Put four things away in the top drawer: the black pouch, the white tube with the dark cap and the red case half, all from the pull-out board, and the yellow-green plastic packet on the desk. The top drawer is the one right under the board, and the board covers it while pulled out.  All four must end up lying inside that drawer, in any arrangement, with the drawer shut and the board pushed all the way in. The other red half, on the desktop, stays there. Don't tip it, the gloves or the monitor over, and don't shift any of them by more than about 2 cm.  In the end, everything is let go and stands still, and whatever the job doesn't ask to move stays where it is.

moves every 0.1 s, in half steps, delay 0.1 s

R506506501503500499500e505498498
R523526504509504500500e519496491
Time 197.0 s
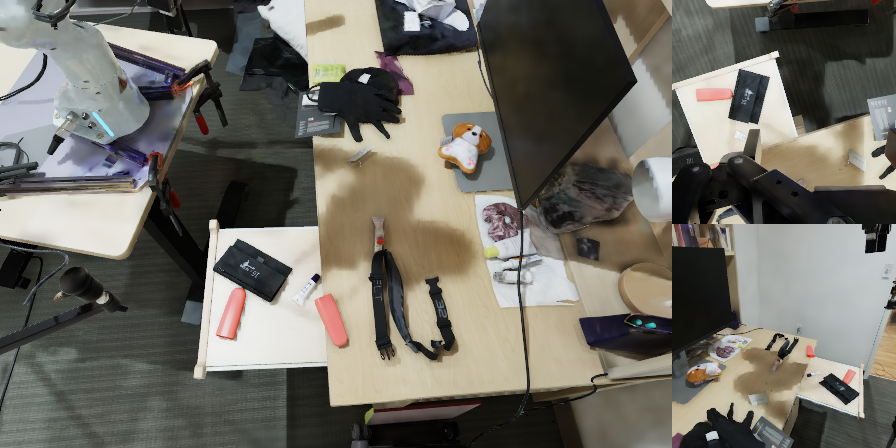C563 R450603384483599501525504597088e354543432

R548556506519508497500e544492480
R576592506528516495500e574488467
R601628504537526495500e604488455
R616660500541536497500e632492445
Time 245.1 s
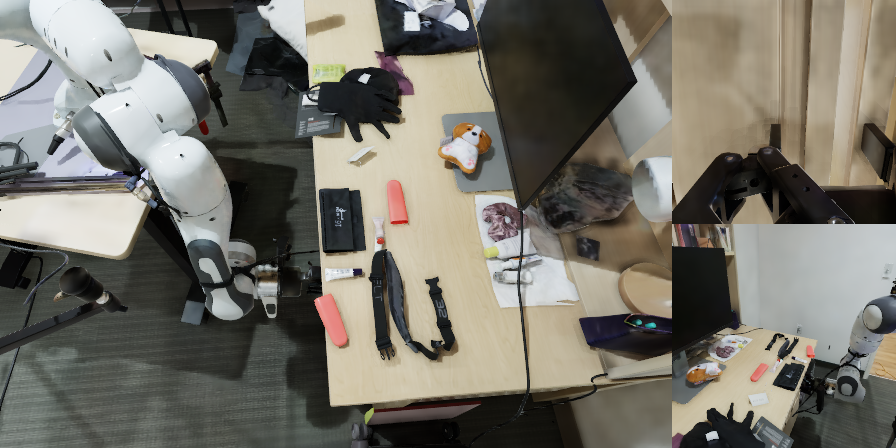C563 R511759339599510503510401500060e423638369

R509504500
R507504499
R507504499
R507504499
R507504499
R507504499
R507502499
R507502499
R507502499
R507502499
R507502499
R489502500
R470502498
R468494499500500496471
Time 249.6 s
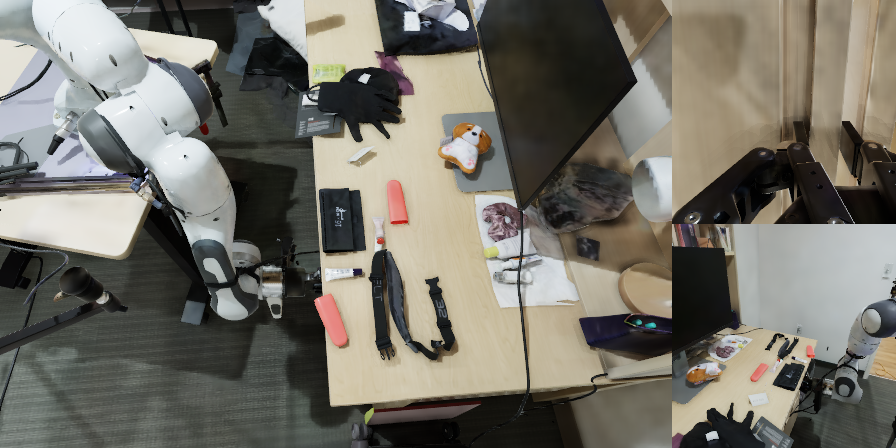C563 R513759339600508503508400500022e424640370

R500500500499500502478
R500500500499500502478
R500500500499500502478
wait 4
R478500499
R457500498
R426500498
R394500496
R366500497
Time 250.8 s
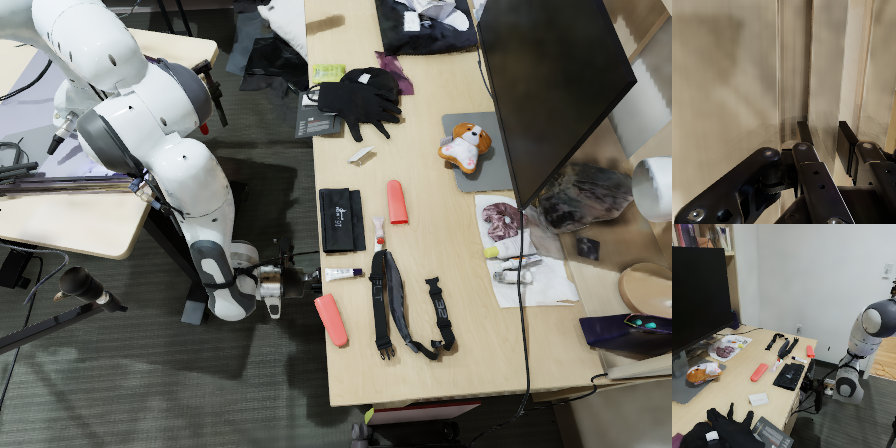C563 R510759339600508503508400500022e422640369

R353500495
R353500495
R357500495
R378500498
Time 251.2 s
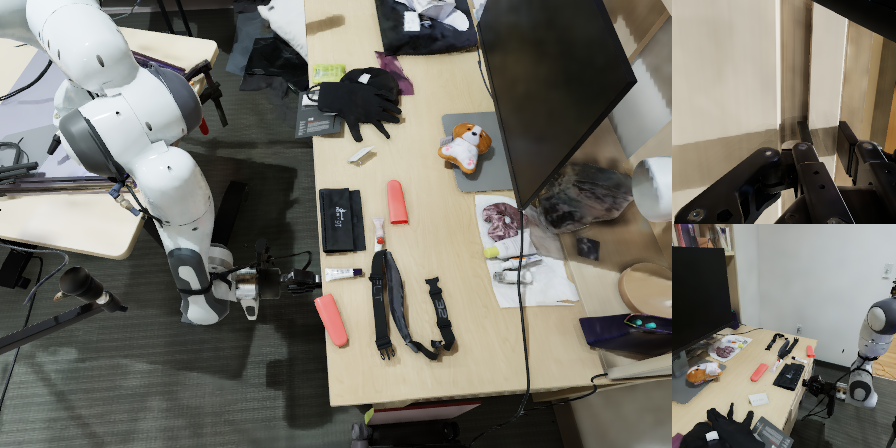C563 R493759339600507504507400500022e419638365

R396502497
R424502499
R446502498
R461502500
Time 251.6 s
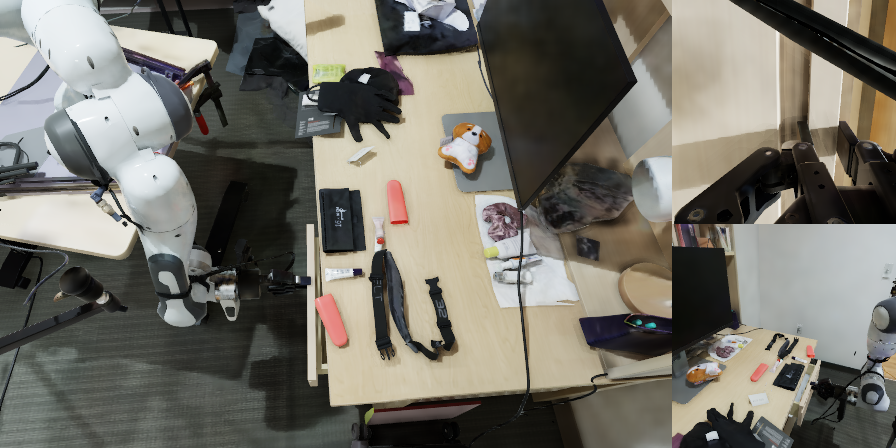C563 R484759338600507504507400500022e416637363

R468502499
R468502499
R468502499
R470502499
R474502499
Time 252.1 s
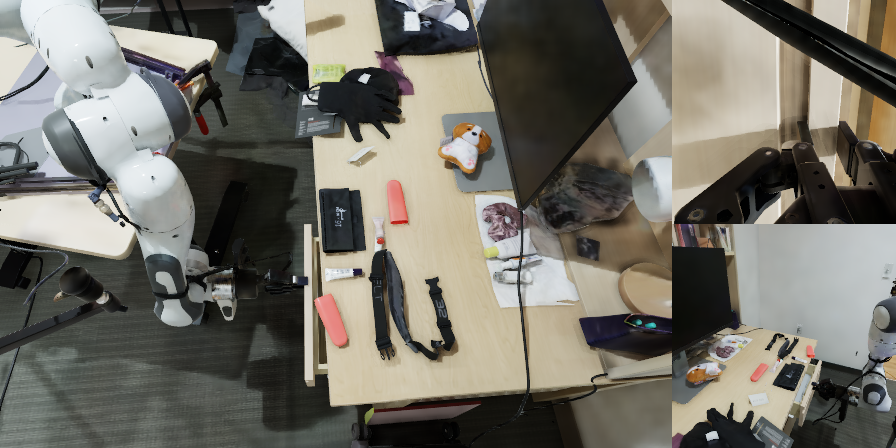C563 R482759338600507503507400500022e415637362

R485502500
R494502499
hold
R506502501
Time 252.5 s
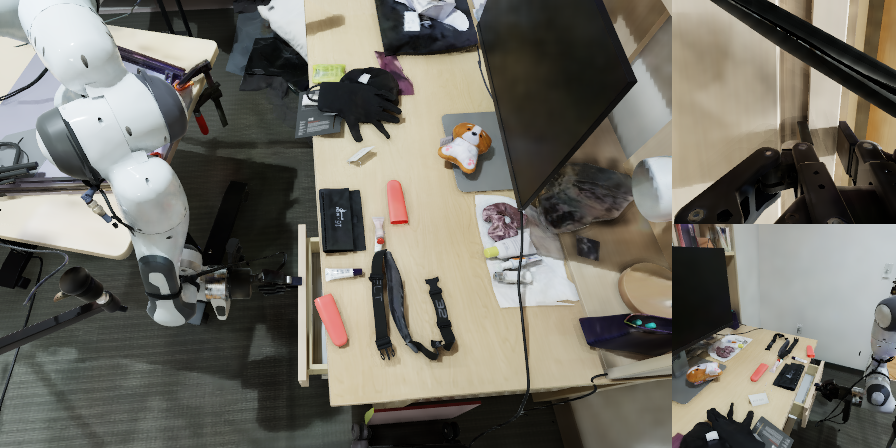C563 R480759338600508503508400500022e414636362

R506502501
R506502501
R506502501
R506502501
R506502501
R506502501
R506502501
R500502500499498502518
R496502500499498502518
R487498501499498502518
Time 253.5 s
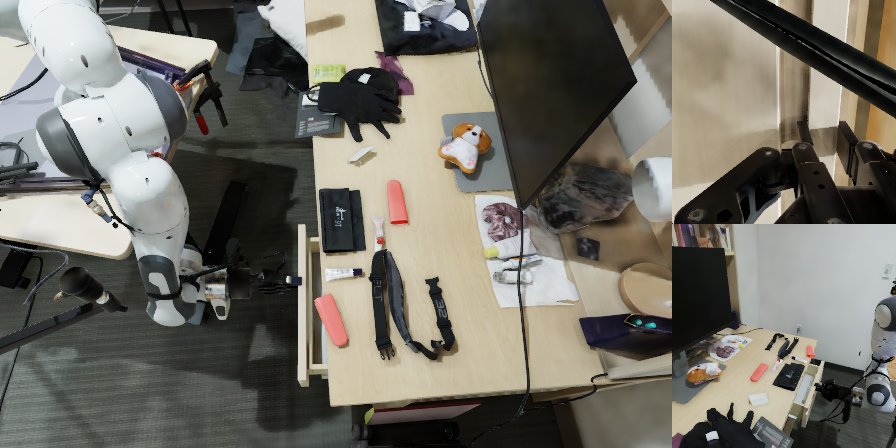C563 R479759338600508503508400501030e414636362

R479496504502498501510
R482500510504498520530
R486500516510498537530
R495498520511498553530
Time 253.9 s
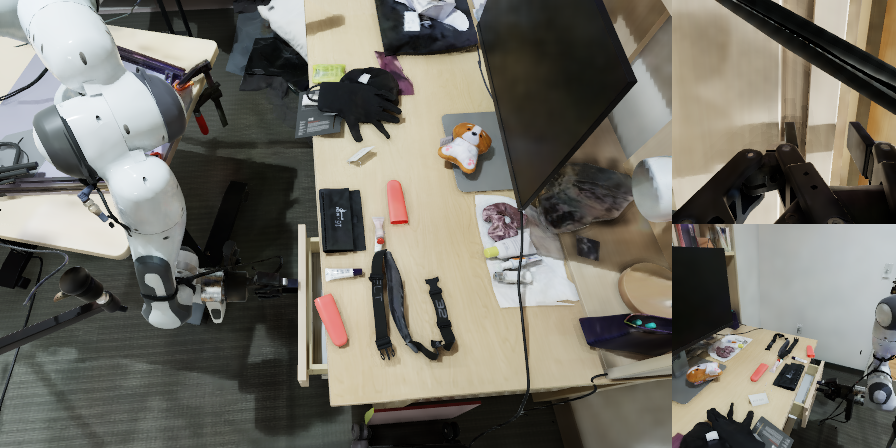C563 R477760336599515502515401502048e416631362

R503490523514496561523
R511482525514496566513
R510480526514498567500
R510480526512500567500
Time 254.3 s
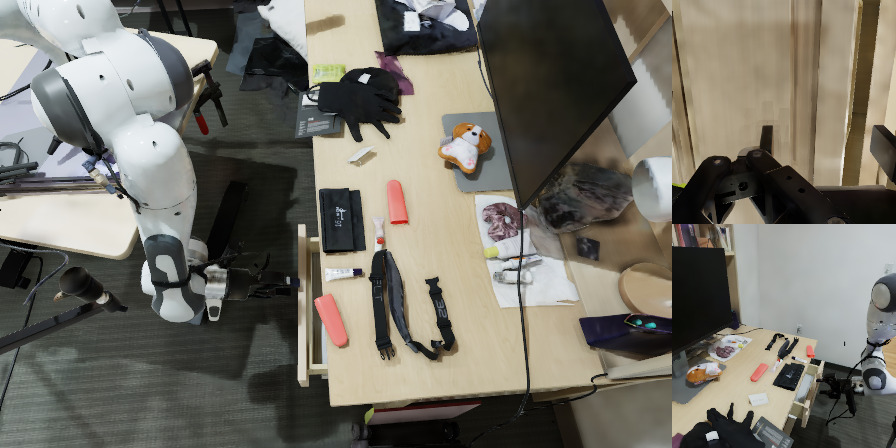C563 R478760336589545506545411500071e424617368

R510482526511500564500
R506486525509500563500
R503492523510500561500
R500498520509500563500
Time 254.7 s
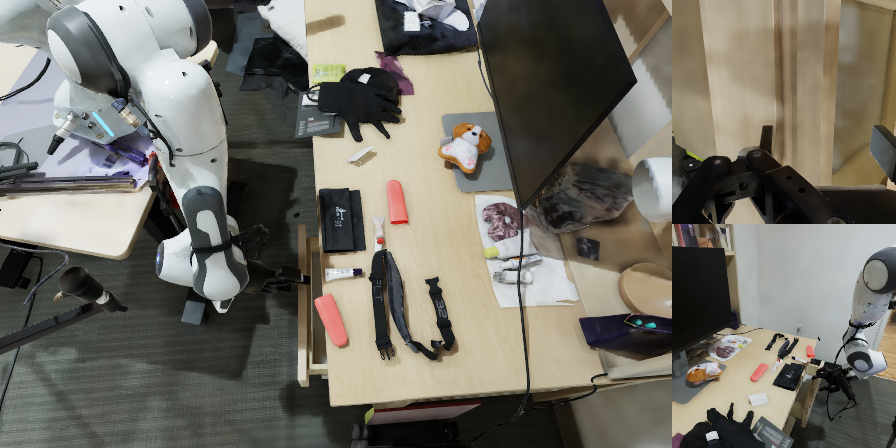C563 R480757337569572508572431500071e433604380

R499504517509500563500
R504522511507502549500
R510538507505502533500
R504556506504504520500
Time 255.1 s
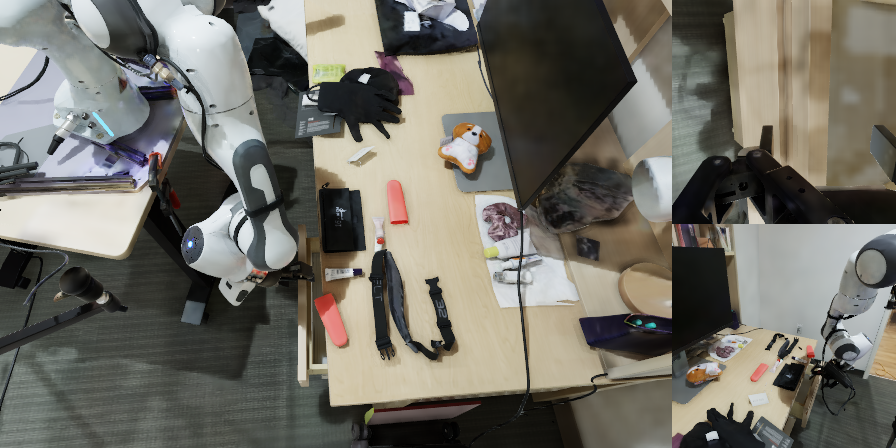C563 R481756339548587510588452501071e438601389

R496572500504504515500
R492576499505504513500
R496572500503502512500
R502556501505502509500
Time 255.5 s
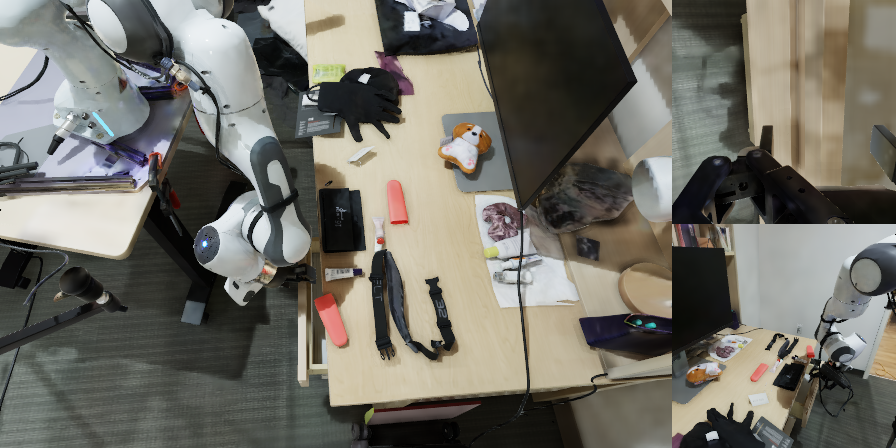C563 R480762338543590510590457500071e440605391

R507542503504502506500
R496532505504502506500
R482528505504504506500
R471526507504504506500
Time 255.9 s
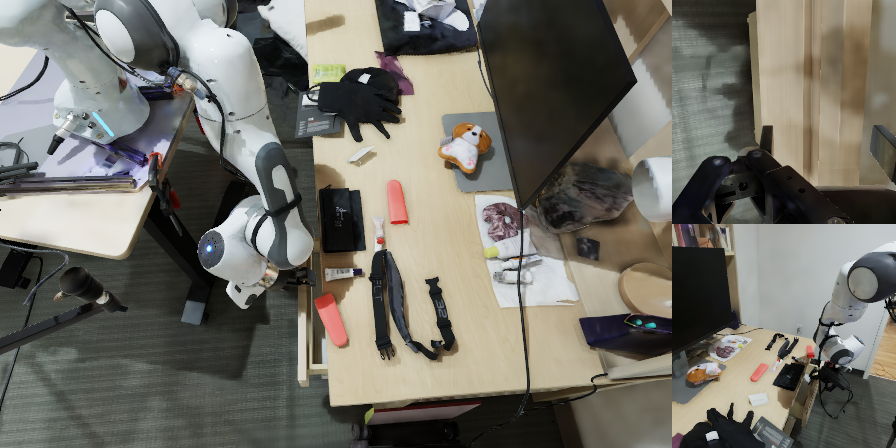C563 R479764338541590510591458501071e441608390

R464526508504502506500
R451522511504502511500
R444518512503500512500
R414516512504500520500
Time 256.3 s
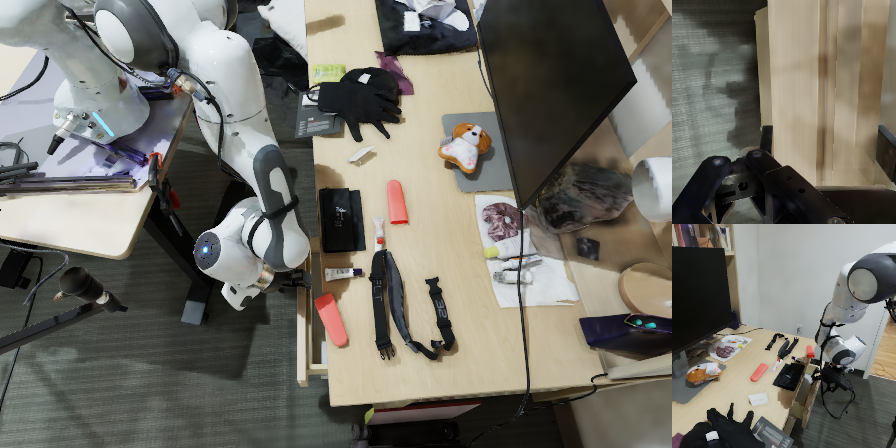C563 R476765337540591510592460500071e441607390

R388512511504500526500
R363510511503500532500
R350508512503502537500
R344506511502502540500
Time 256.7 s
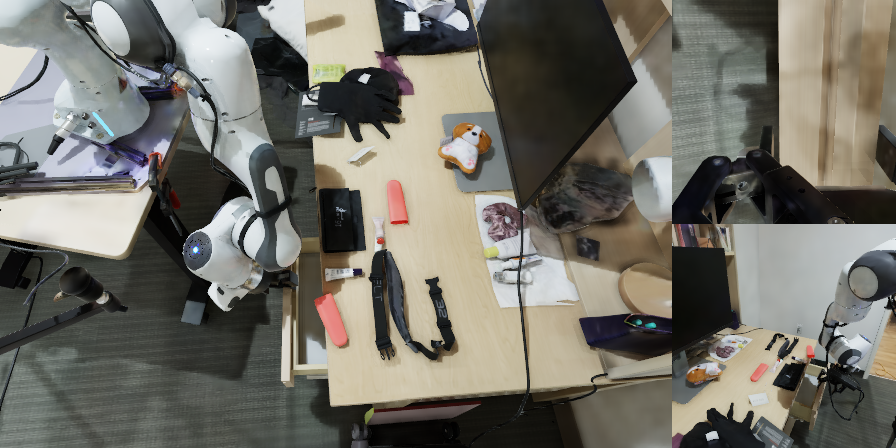C563 R462764336530595511595470503071e441606391

R341504512502502540500
R343504513502502540500
R345502514502502540500
R356502514501502538500
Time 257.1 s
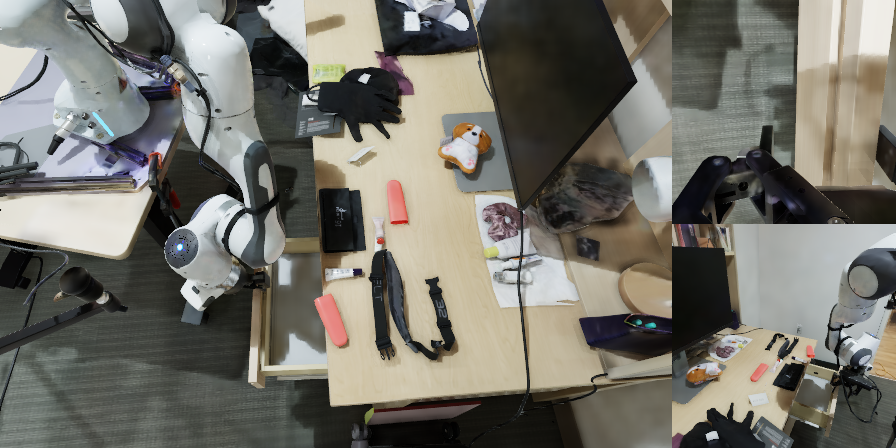C563 R443763335513599510599486504071e441604393

R368502515502502534500
R392504515501502527500
R415506514503502523500
R441508515502502516500
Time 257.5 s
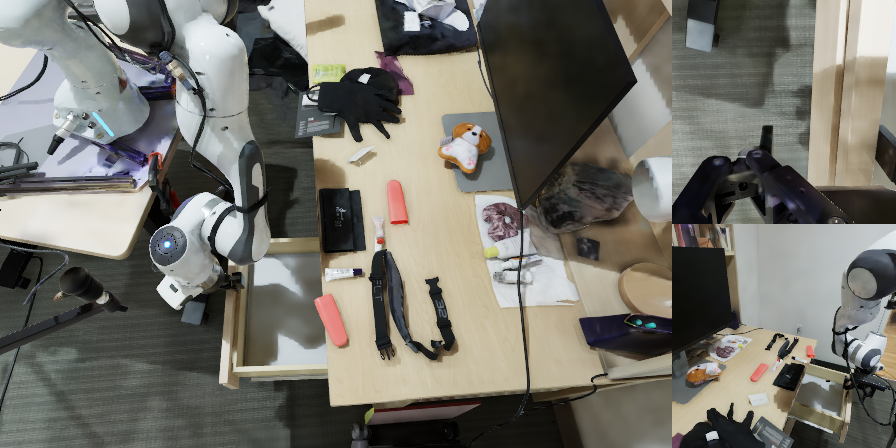C563 R428762335502600510600498505071e442603394

R460510515502502514500
R474512515502502510500
R478512514502504510500
R480512515503504508500
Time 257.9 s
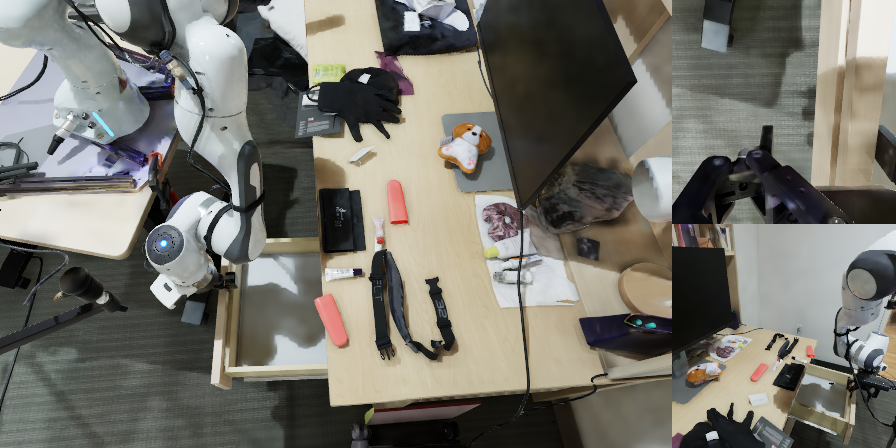C563 R425761335499600510600500505071e442603394

R481512513503504508500
R481514513501502507500
R484512512
R488510508
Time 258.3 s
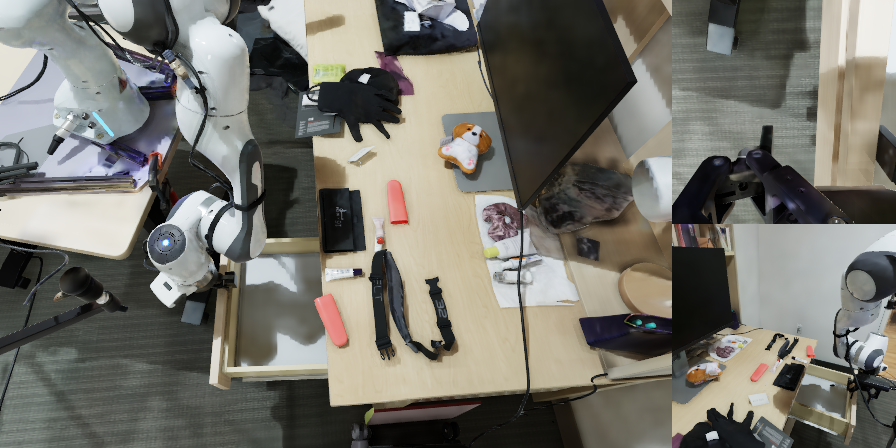C563 R424762337497599510600503504071e442604395

R493506501
hold
R504500495
R505498494
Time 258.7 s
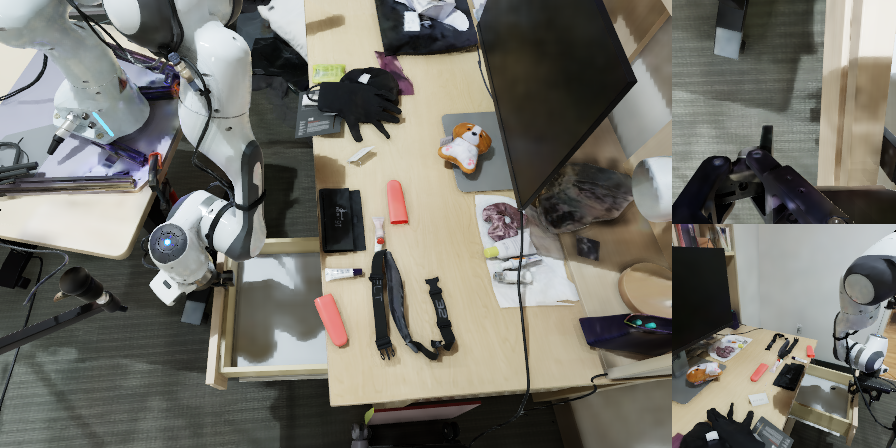C563 R422763338495599511600504504071e443605396

R505498494
R505498494
R505498494
R505498494
R505498494
R505498494
R518470495
R530440496
R548390502
R561350514500500496500
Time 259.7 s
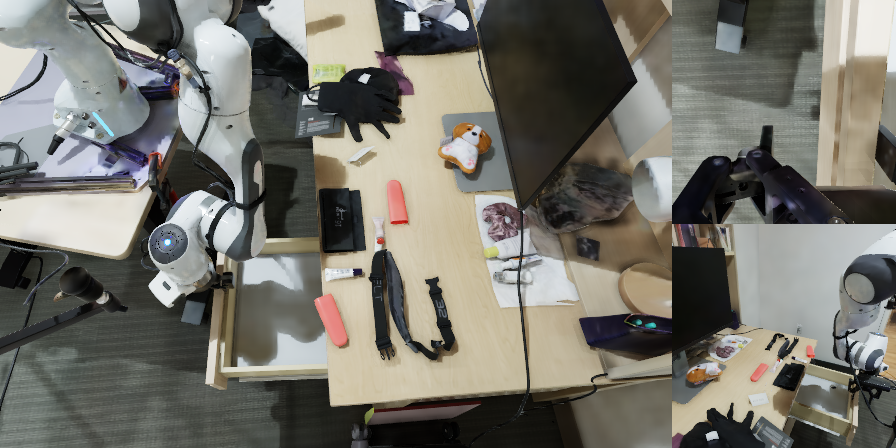C563 R423759334494600508600506504071e443601398

R569320531501500492500
R569308546505500489500
R577314563508500488517
R585324573508502488517
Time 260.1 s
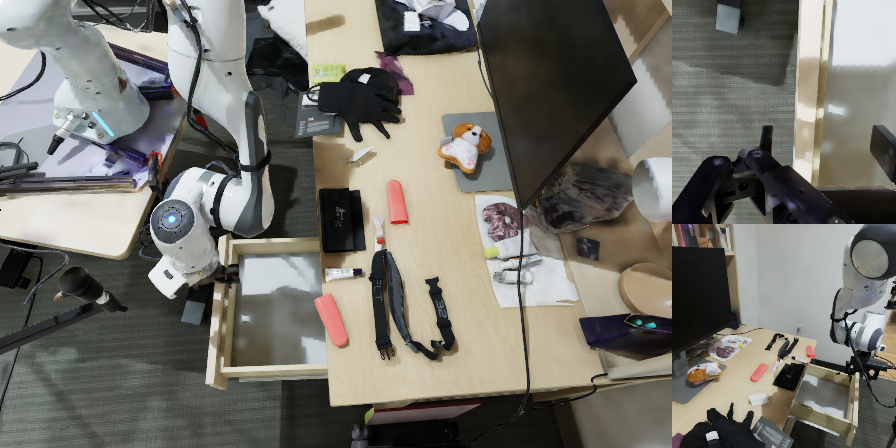C563 R433734331494600503600506505073e440586409

R612368592508502488514
R636408607507500490500
R652452616506498492500
R654480615505498494500
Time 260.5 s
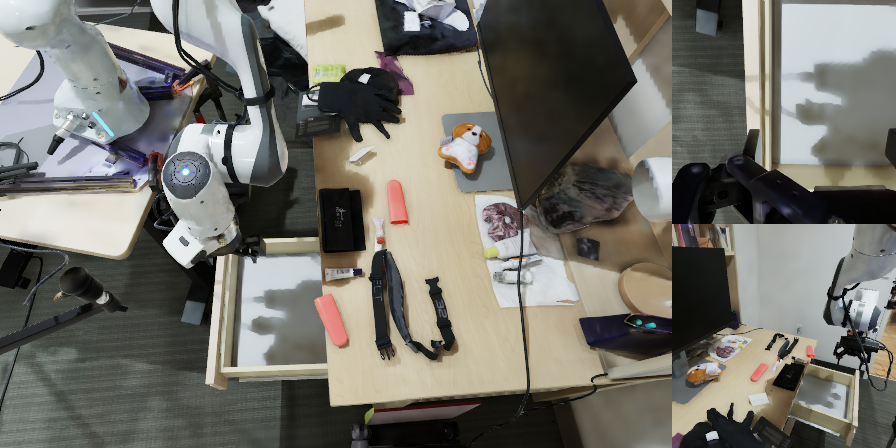C563 R452717340500600501600500505088e434572422

R656494607
R659500595503498497500
R662504588501498498500
R659508585
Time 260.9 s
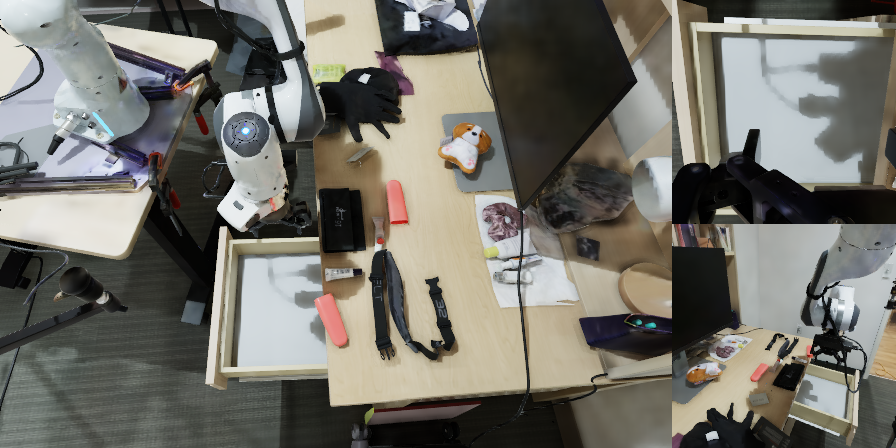C563 R476715355503600500600497506088e435572432

R645518578502498501500
R629526569
R593540551503498503500
R564550538
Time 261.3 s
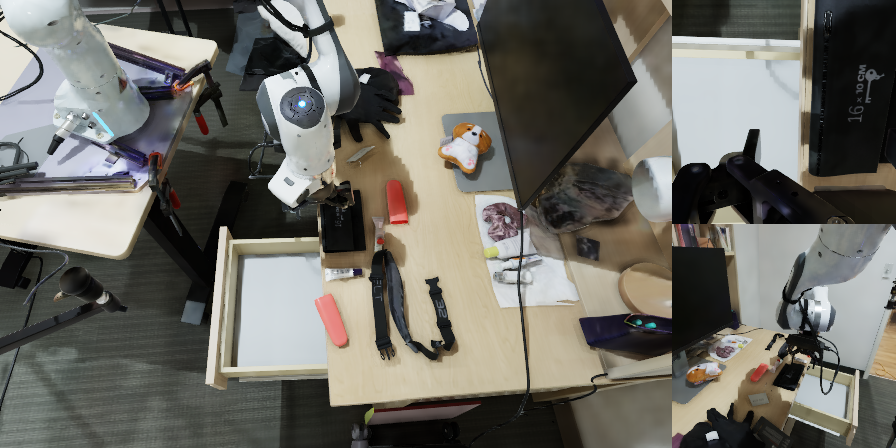C563 R496716364505600499600495507088e438577437

R535542525
R520530518505500502500
R514518517506500501500
R514510517509500500500
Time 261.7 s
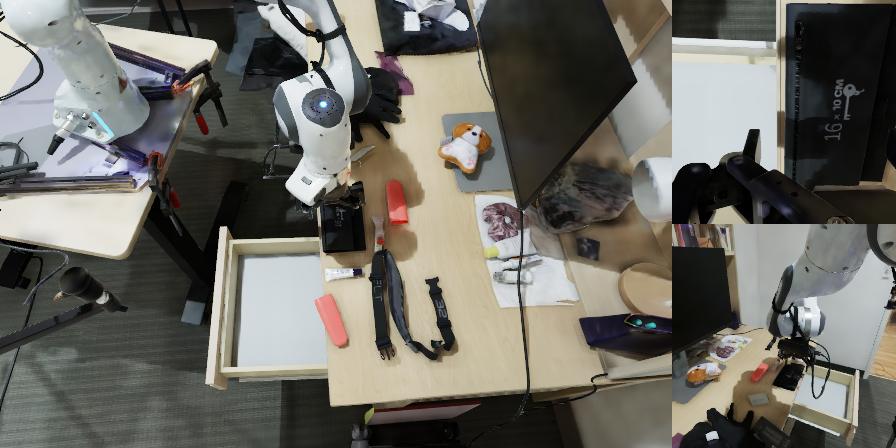C563 R499721365503600496600498508088e441582439

R515506520510502498500
R515506520510502498500
R512506518509502500500
R507504514507500499500
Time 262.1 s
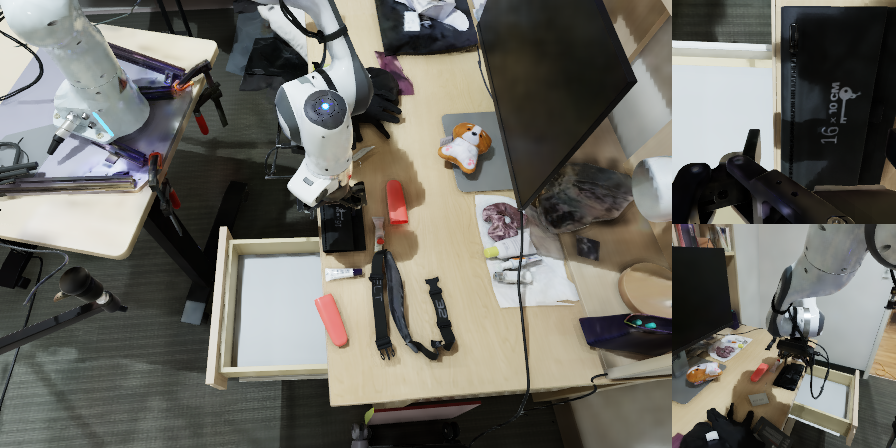C563 R500721366503600499600497507088e441582439

R505502509
R500502504
hold
hold
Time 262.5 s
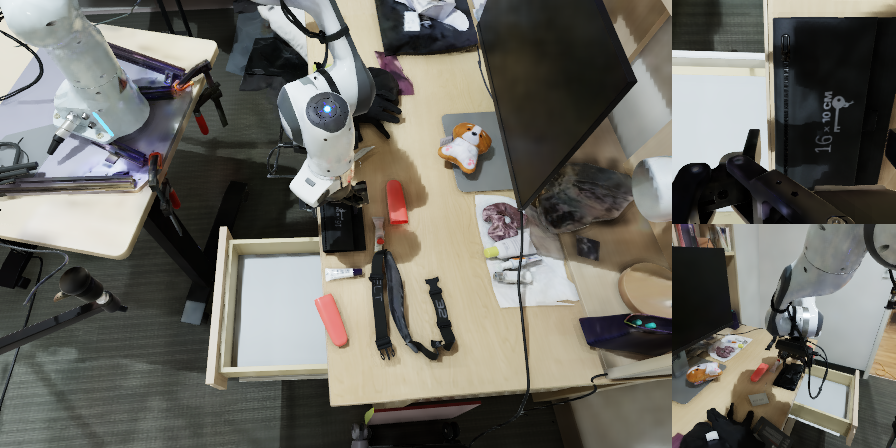C563 R501722367504600501600496506088e441583438

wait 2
R500512500
R501526498500500500500
R502536496
R503542493
R504540491
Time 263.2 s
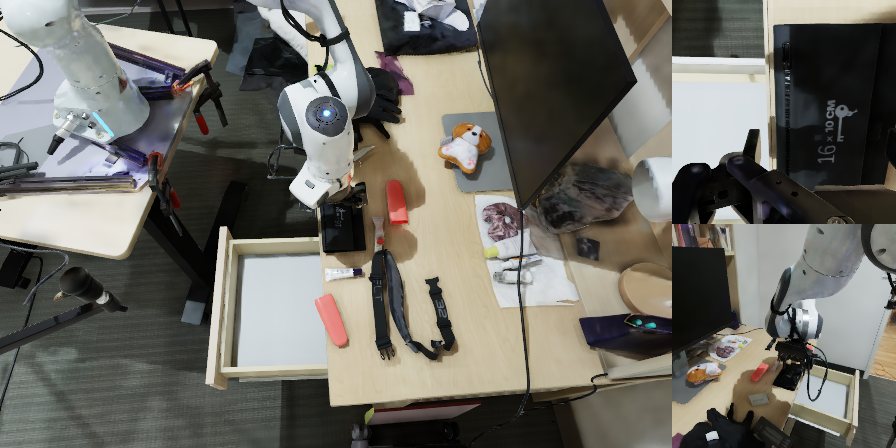C563 R500725369503600503600496506088e442584437

R505536489
R508530488494498499500
R508524488494498499500
R508518488494498499500
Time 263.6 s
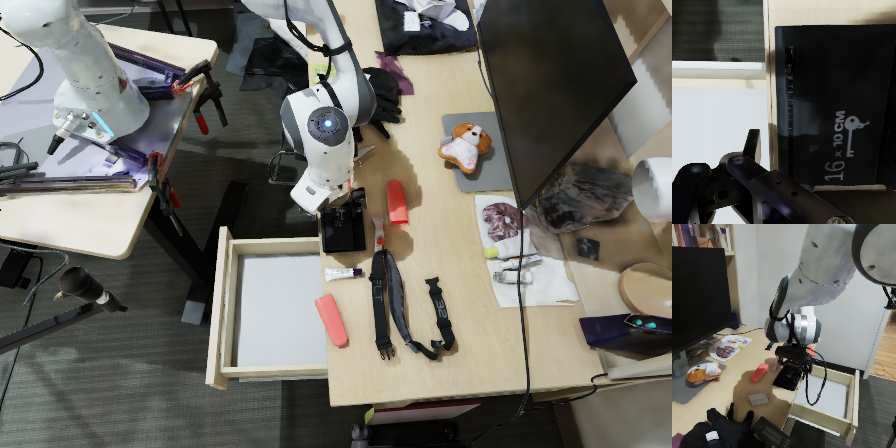C563 R500730369503600503600497506088e444588436

R506514487494498499500
R506508487495500498500
R506506487495500498500
R505504489495500498500
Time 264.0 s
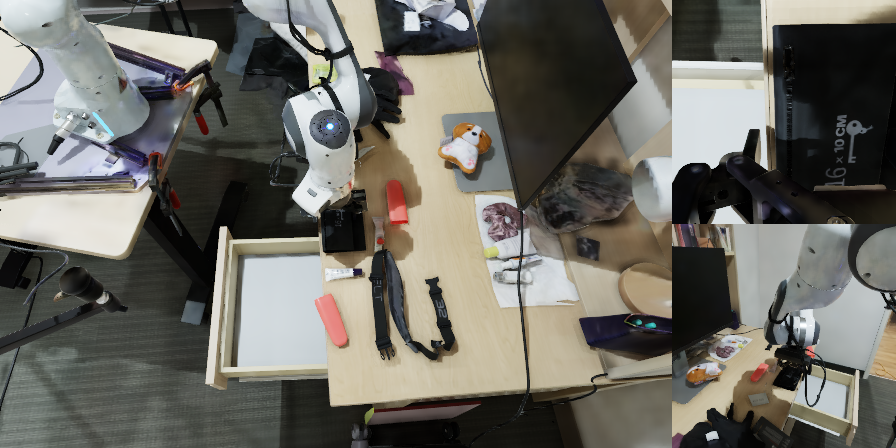C563 R501731369502600503600497506088e445589436

R505502489493498497500
R503502488493498497500
R501502492
R498502495
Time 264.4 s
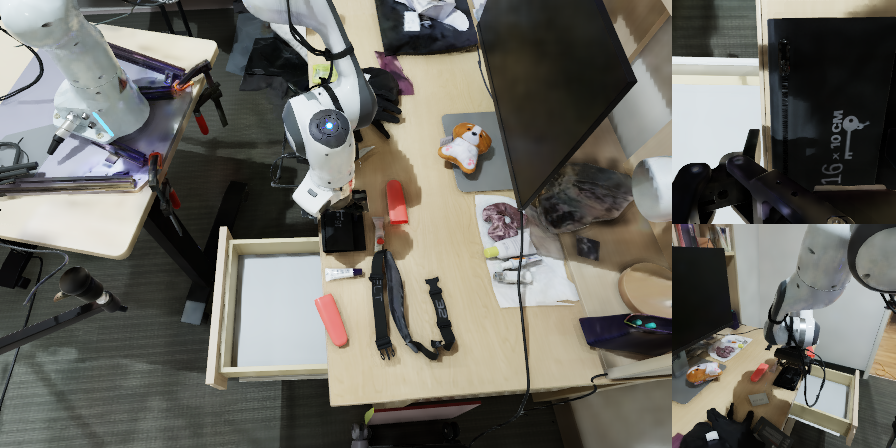C563 R501732368504600501600496506088e445589436

R497502497
hold
hold
hold
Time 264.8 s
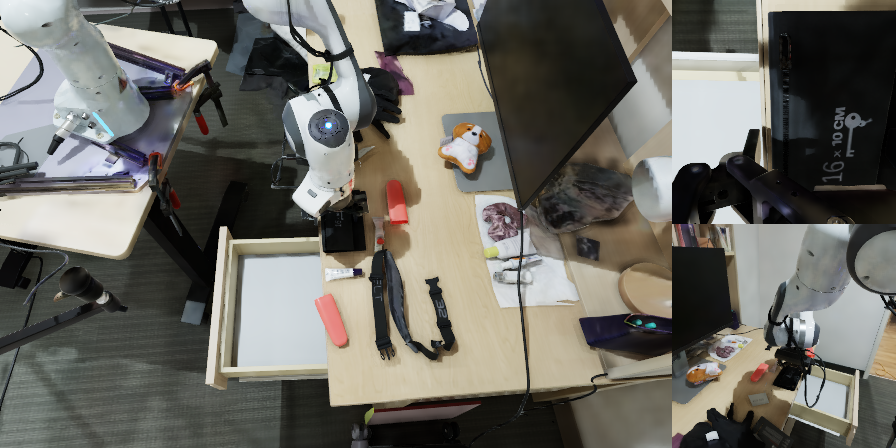C563 R501732367504600500600496506088e445590436

hold
R499498502502500501460
R499498502502500501460
R499498502502500501460
R497498503501500503460
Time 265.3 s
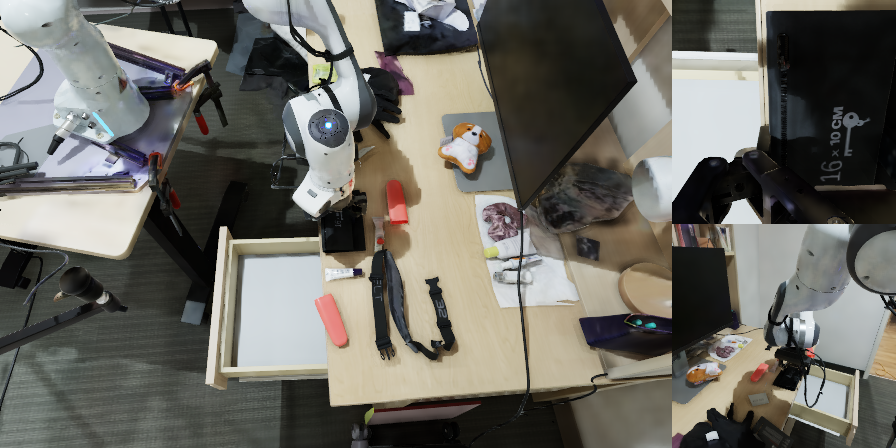C563 R502731367505600500600495506067e445590436

R494504504501500503460
R494504504501500503460
R494504504501500503460
R494504504
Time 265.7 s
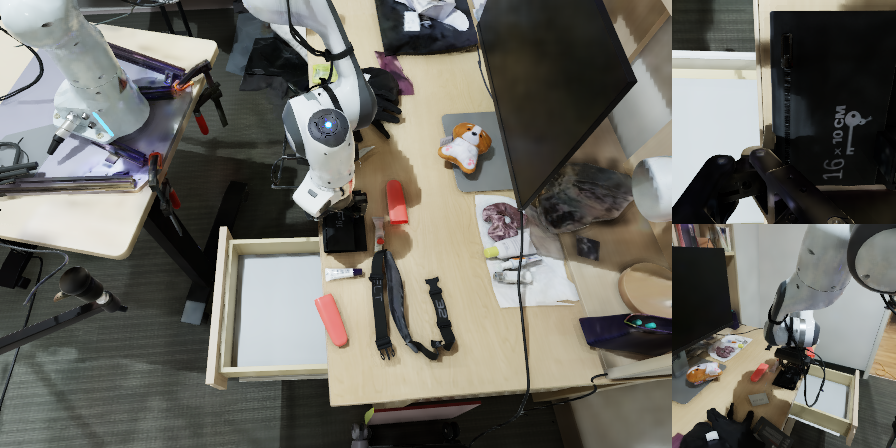C563 R502732367504600500600496506067e445589436

R494502504
R494502504
R494502504
R495502502
R495502502
R495502502
R497502503
R497502503
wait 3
R497472501
R497442501
R481408474
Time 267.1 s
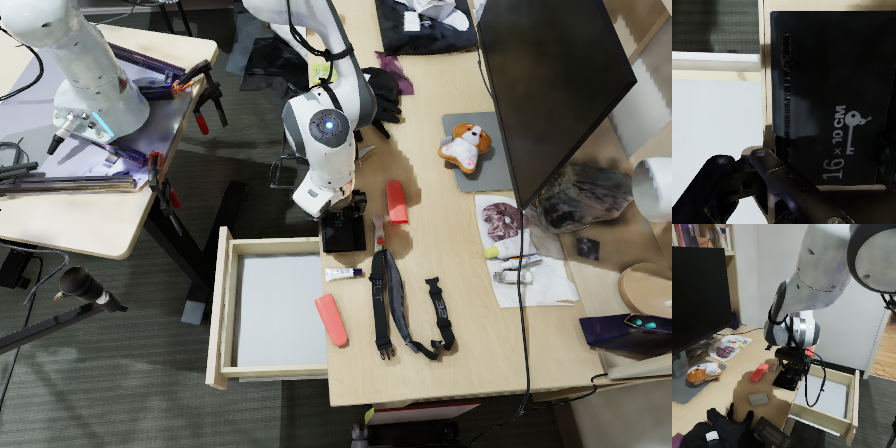C563 R500731367502600501600498507067e444588436

R472378450
R451390414501504492490
R433414391502506490490
R419444374505504489490
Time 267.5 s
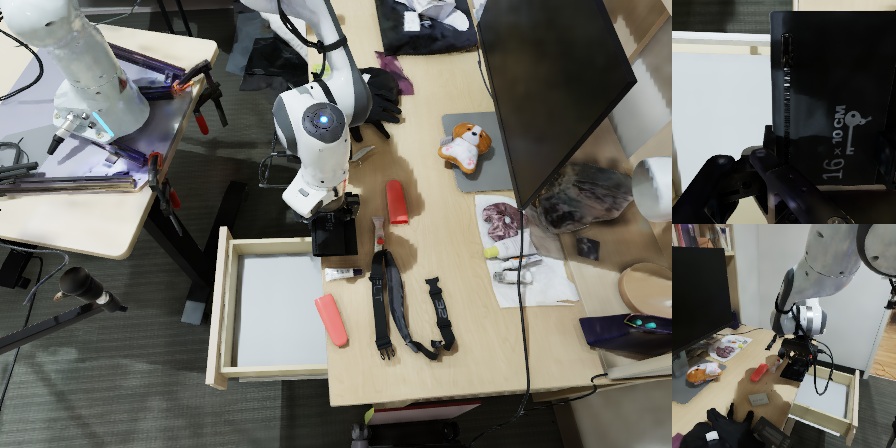C563 R493720357500600499600500505067e442583434

R414464365504500491490
R418472360502500490490
R425474359501500487490
R432484360501498487490
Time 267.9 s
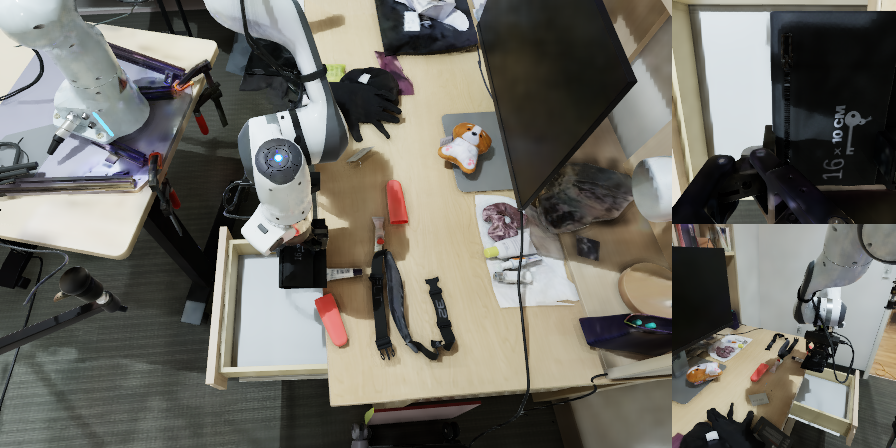C563 R475719336499600501600501503067e440581423

R440496359499498487490
R464544381499498487490
R485590401497498488490
R508636433496498489490
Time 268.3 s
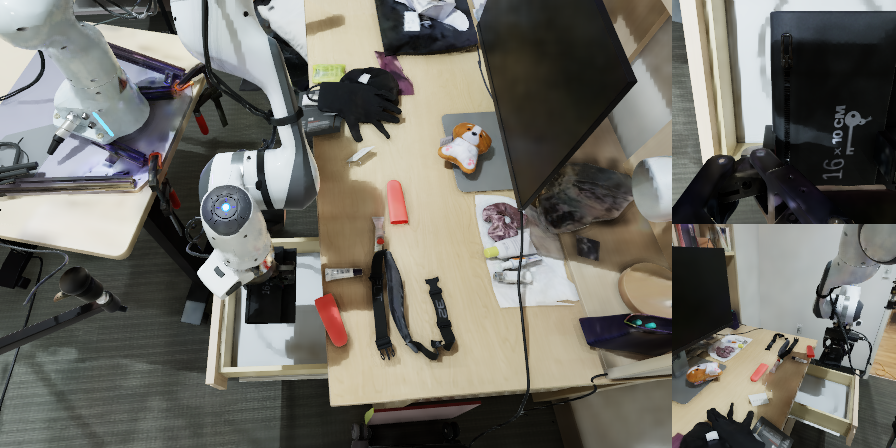C563 R462722321502600504600498502067e440586410

R522662451493496492490
R534674458490496493490
R539676458487496494490
R546664457488498492490
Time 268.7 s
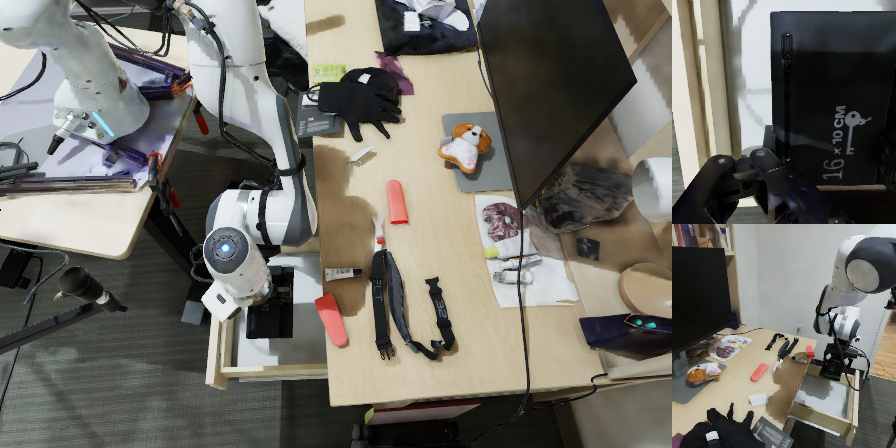C563 R461748321501600506600498502067e444602401

R550654452489498491490
R553630449489498491490
R553612449487500490490
R551586450487502490490
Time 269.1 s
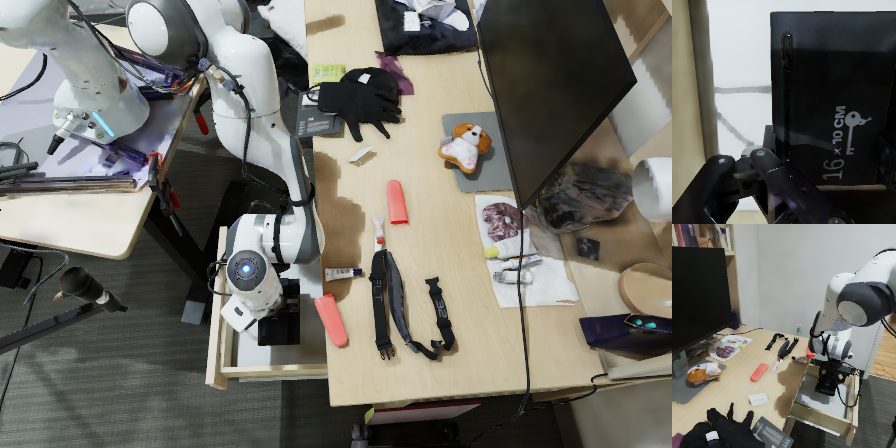C563 R463770321500600506600499504067e445620397

R549566454488502488490
R545546454490504489490
R539534456490504489490
R537526457490504489490
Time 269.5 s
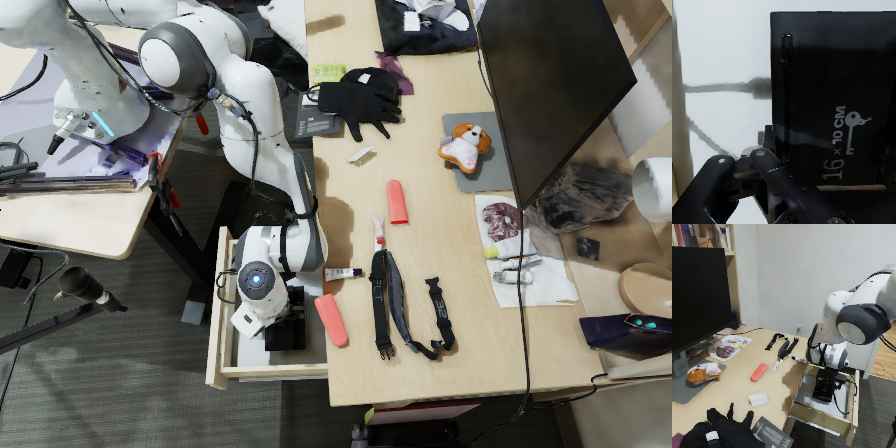C563 R465780320500600505600499505067e444630395

R533522460490504489490
R532514462490504489490
R530506463490506489490
R530498463490506489490
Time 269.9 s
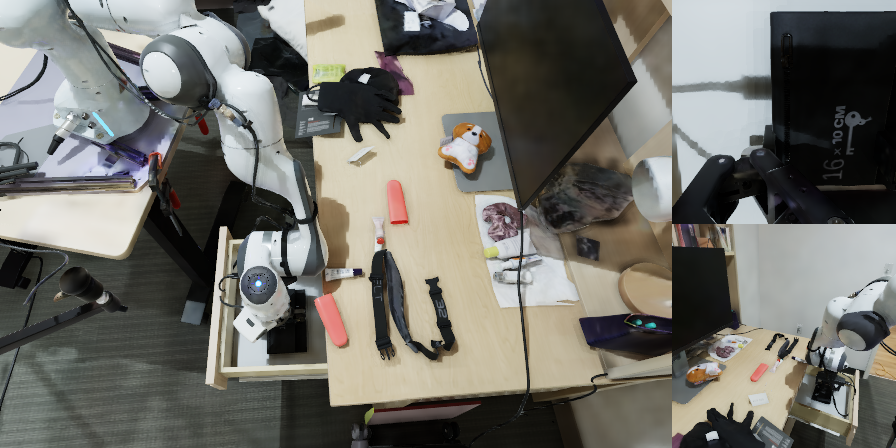C563 R465783319501600505600499505067e444633394

R528496467491506491490
R527496468491504491490
R527496468491504491490e492504483
R523496473493504492490e492502483
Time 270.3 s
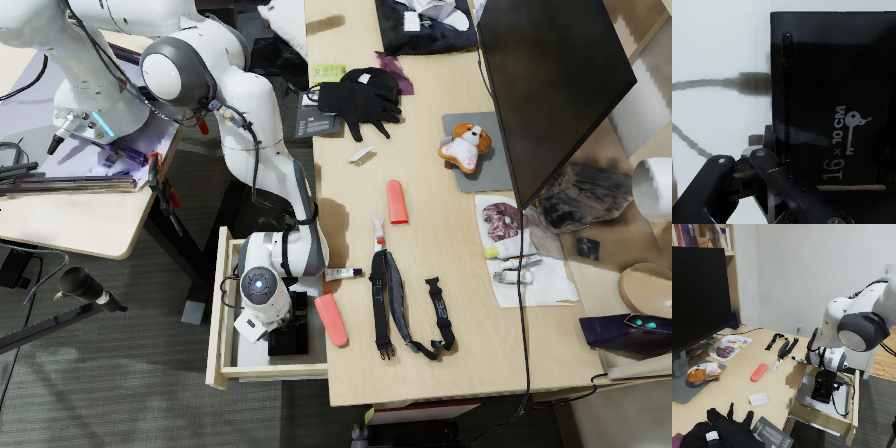C563 R467783318503600502600497504067e443634393

R515496481496502494490
R507496490
R502498496
hold
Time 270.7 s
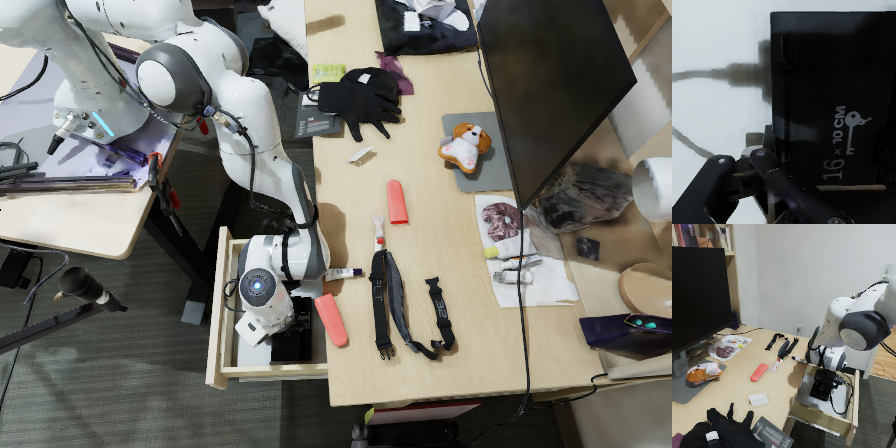C563 R469783315506600501600494502067e442634391

R499500506
R498500505
R497498503
R497498501
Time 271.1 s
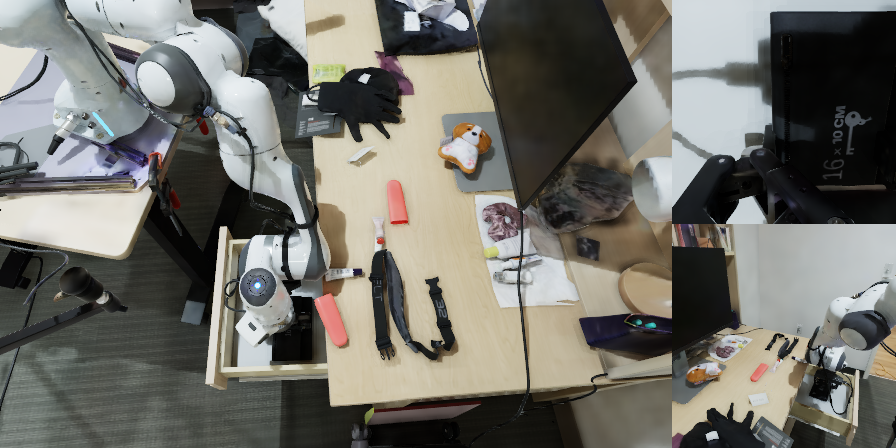C563 R469783315506600501600494502067e442634391

R497498501
R497498501
R497498501
R497498501
R497496501499500502521
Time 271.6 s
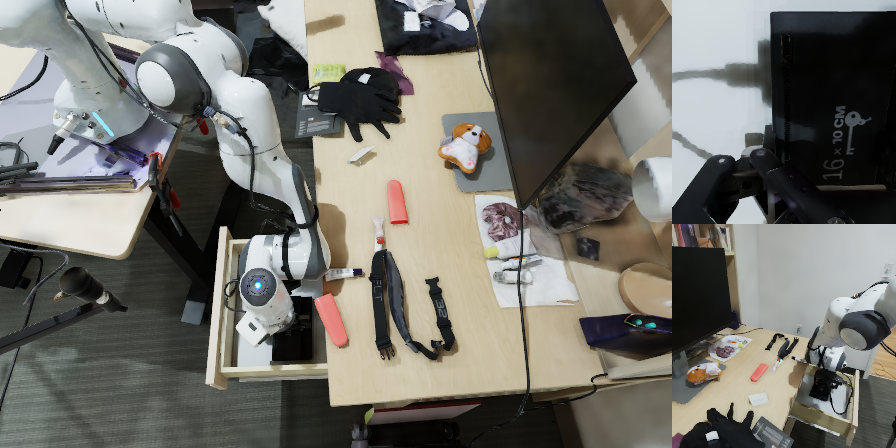C563 R469783315506600501600494503067e442634391

R497496501500500500521
R493468501500500500521
R488440501500500500513
R479390502
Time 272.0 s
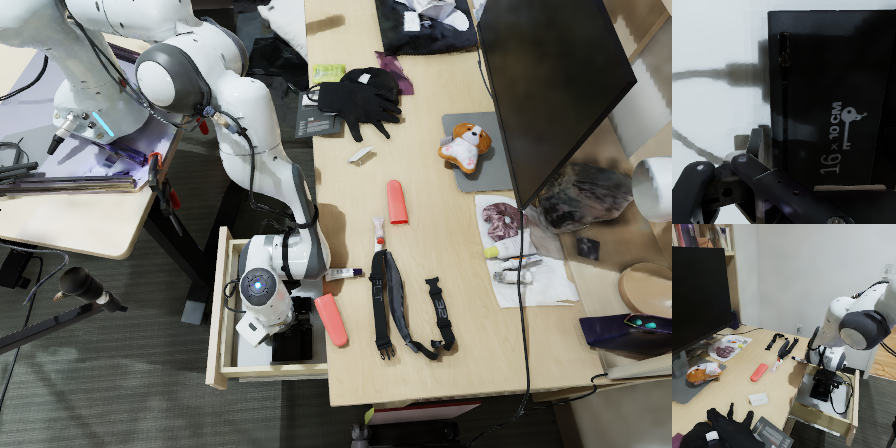C563 R469782314505600500600495504088e442631392

R476350505
R475322513
R474308523506502501500
R477306536508502501500
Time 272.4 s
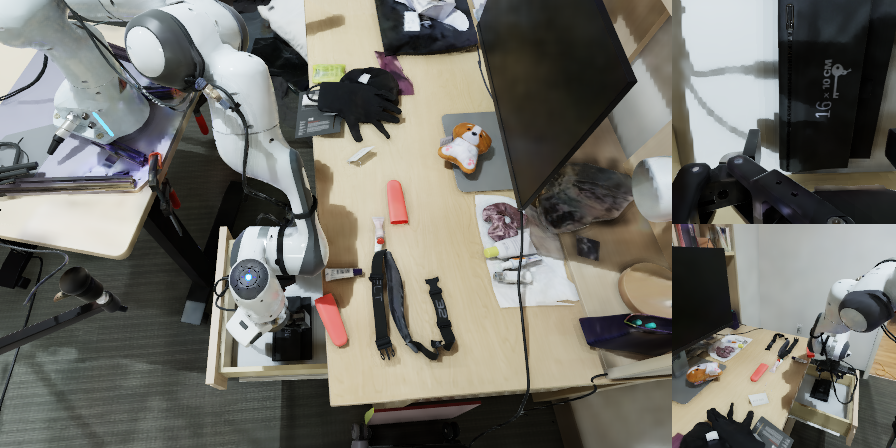C563 R467761310505600497600495505088e444617394

R479308541509502500500
R483312547509504500500
R484316550509506500500
R488320565509506500500
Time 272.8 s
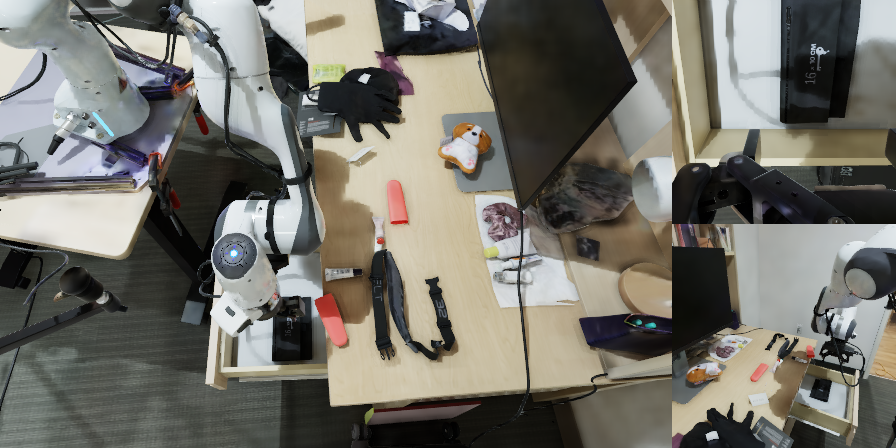C563 R466734310504600497600496506088e442596402

R493326580510506498500
R497340604510508498500
R498354622510508498500
R499384620508508497500
